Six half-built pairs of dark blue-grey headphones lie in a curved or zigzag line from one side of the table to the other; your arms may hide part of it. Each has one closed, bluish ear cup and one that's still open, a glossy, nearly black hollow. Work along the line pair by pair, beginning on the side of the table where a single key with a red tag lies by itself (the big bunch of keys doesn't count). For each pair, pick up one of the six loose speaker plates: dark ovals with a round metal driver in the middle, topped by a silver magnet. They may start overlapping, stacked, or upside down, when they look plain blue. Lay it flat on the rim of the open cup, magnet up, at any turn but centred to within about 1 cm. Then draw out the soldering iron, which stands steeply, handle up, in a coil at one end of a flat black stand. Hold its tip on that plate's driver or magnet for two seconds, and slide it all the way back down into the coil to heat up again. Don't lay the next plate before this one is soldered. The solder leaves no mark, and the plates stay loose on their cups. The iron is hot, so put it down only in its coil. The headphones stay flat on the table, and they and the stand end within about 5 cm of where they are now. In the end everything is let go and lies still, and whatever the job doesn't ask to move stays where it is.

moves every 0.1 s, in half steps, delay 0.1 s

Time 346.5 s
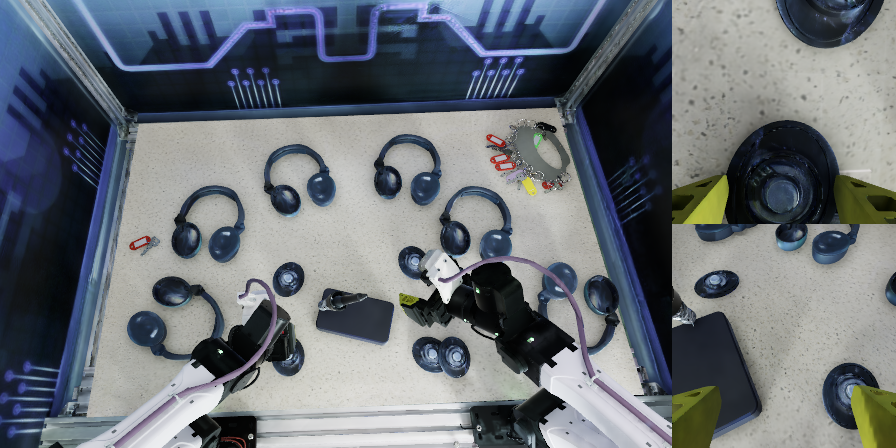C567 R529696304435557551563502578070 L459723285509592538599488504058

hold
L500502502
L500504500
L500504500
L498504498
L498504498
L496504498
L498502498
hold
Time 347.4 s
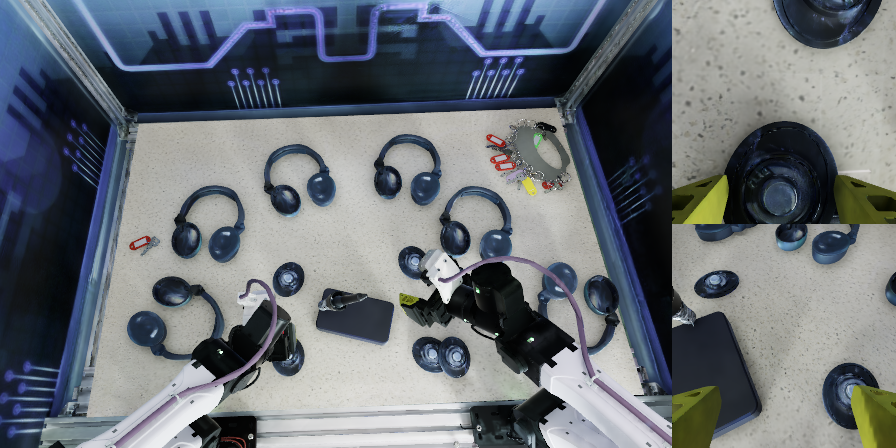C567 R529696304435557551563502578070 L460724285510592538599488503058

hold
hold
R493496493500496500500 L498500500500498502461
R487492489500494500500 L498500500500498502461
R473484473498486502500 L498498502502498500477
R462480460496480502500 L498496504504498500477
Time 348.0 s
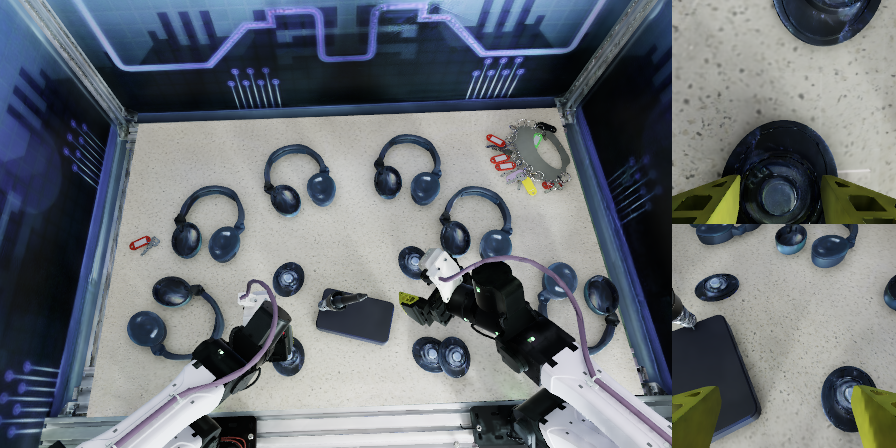C567 R528694304435556551563502578070 L460724284510592538599488504044

R446478442492472501500 L500486504504500498477
R439480433488468499500 L501478506506500497490
R433488433486468497500 L501462508508500497490
R430496438484470496500 L499446510511498495490
R433516453483476492500 L486434517510496497490
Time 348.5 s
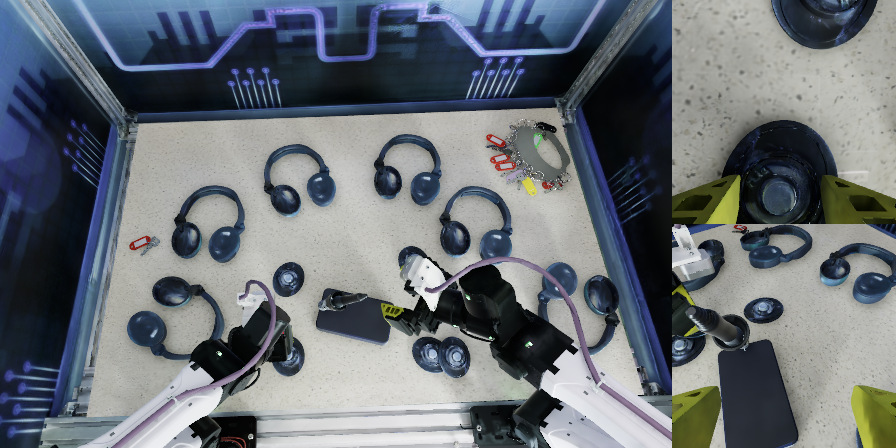C567 R516684297424551540548502588070 L460723284511591539599487504044

R435530467481482492500 L477424526510494497490
R441538484483490492500 L454426533510492501490
R446538496486496495500 L434434533508492505490
R462526500490498497500 L450454521503498506490
R467516505496502500474 L450464519501502506490
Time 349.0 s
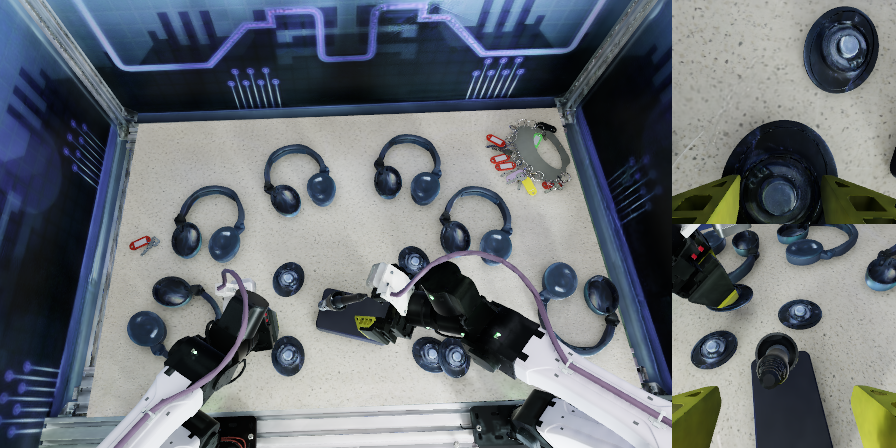C567 R505688293422556528538506592070 L452713289507589545598486513044

R469510507498502500474 L443468524503502506490
R467514509498502500487 L432466531505498507490
R471518509 L430464537507498507490
R477518508 L432464539509502507490
R477516506 L427466545509500507490
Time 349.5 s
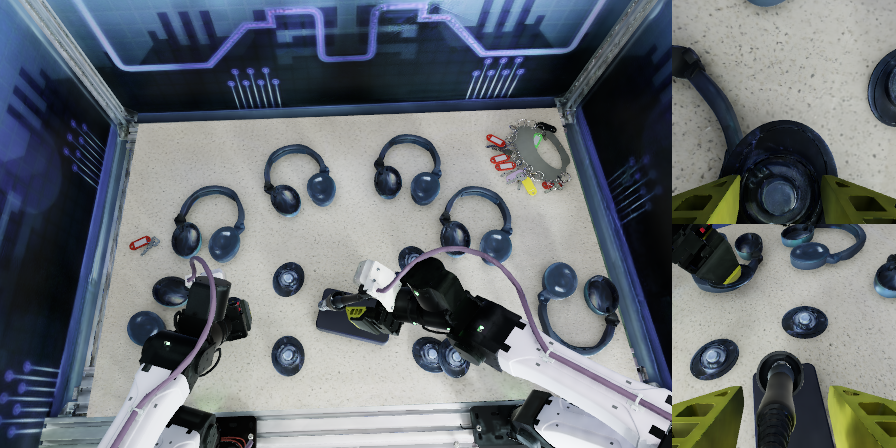C567 R500689294421556527536507593044 L438711293498590544597492521044

R481514504 L452472537508504505490
R486514503 L453472543510506505490
R490516503496506498500 L446468551514504505490
R490516503496504498500 L427464561515498506490
R490518501496504498500 L446464555515502506490
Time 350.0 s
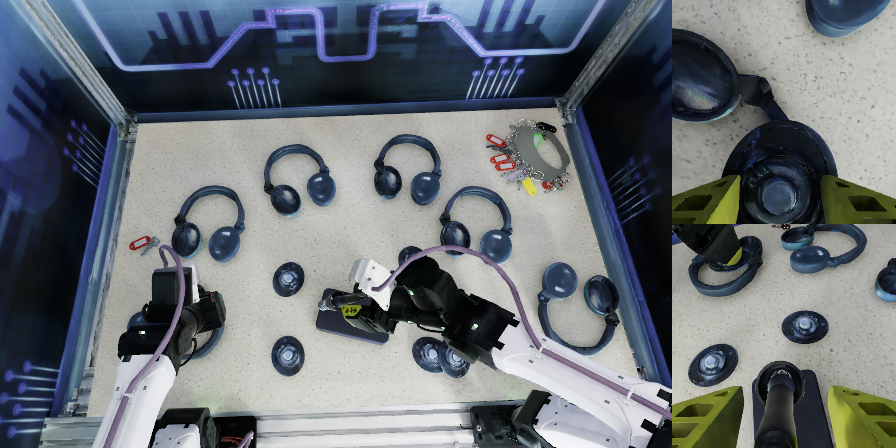C567 R498689295421555527536507593044 L424712296492591541596496528044

R490516501 L446468557515504506490
R492516499496504496500 L440474558517502508490
R492516499496504496500 L438476556515500508490
R492516499496504496500 L440480556517500508490
R496516498 L446478557517502508490
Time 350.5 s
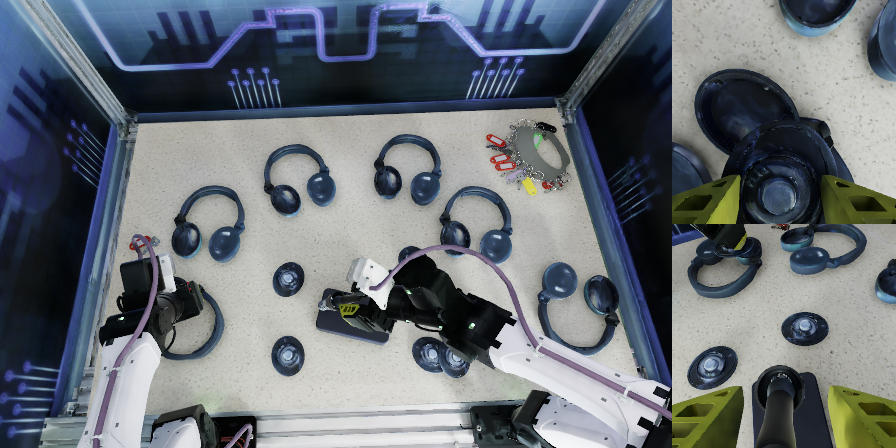C567 R497689295421555527537507593044 L412713301486590541594499534044

R500510500 L454478552517502506490
R500504502 L463482548517504506490
L469482547517506506490
L476482542515506506490
L482486534514506503490
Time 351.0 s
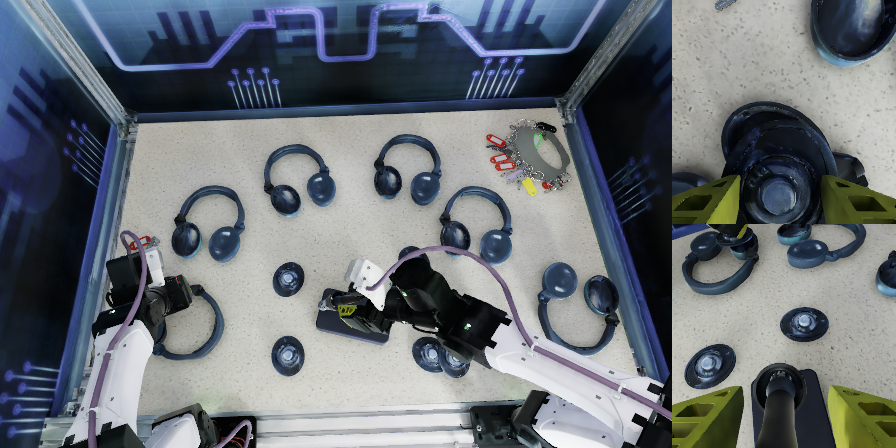C567 R497691295423557528539508592044 L406715305483589542593501537044

L489488531514506503490
L491488527512504503490
L494488521510504501490
L494490515508504501490
L497490514508504501490
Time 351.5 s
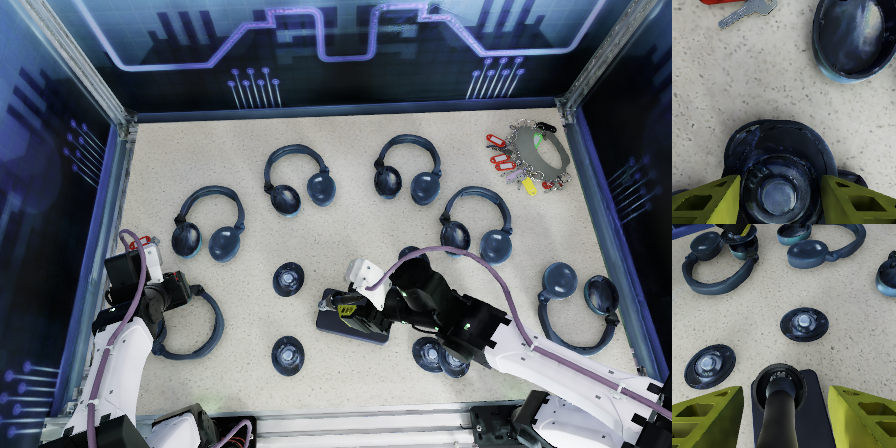C567 R497691295423557528539508592044 L404715307482588545593501536044

L497496514508504501490
L497502514506504501490
L497508510504504500490
L497512508
L497514506
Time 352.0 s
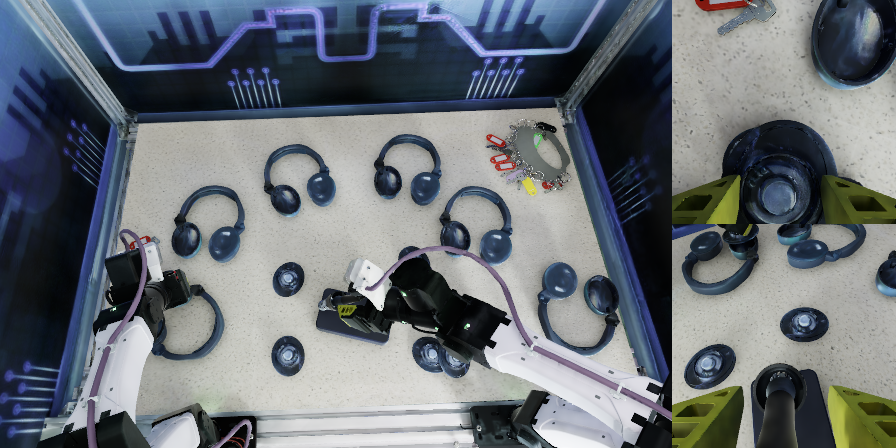C567 R497691295423557528539508592044 L404716308482587546593500536044

L497512508504504500490
L497506508504504500490
L497500508506504501490
L497496508506504501490
L497498506
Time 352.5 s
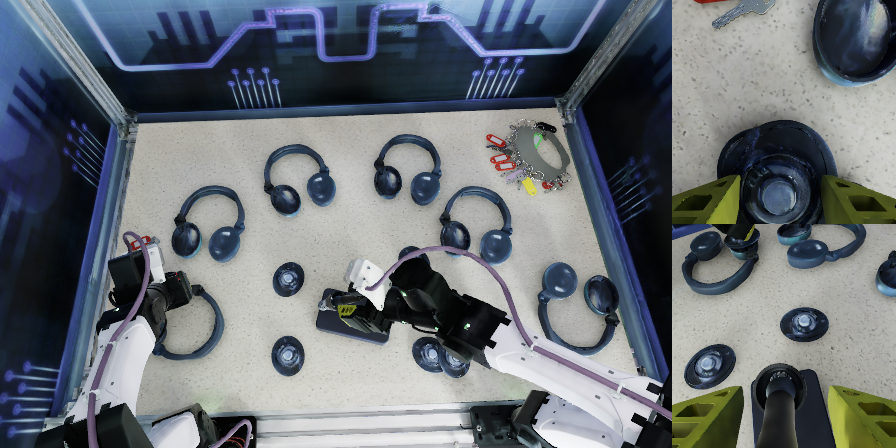C567 R497691295423557528539508592044 L404718308482587546593501536044

L497496506
L499496506
hold
hold
hold
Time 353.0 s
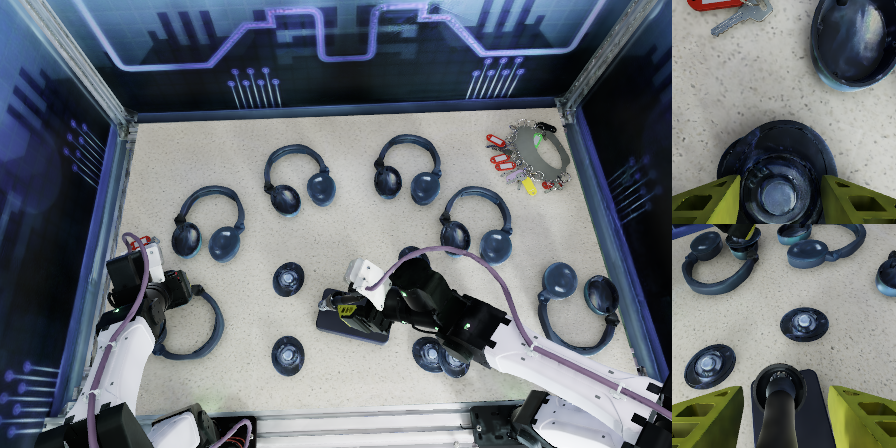C567 R497691295423557528539508592044 L404718309483586548594500534044

hold
hold
L498500498500500500516
L498500498500500500516
L500500498500500500514
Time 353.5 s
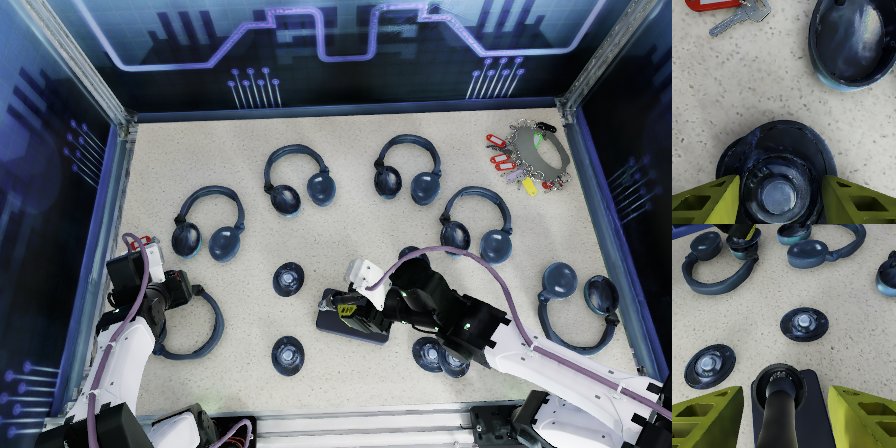C567 R497691295423557528539508592044 L404718309483586548594500534051

hold
hold
hold
R500500498500500500460 L500494502
R500500498500500500460 L500492502502500500500
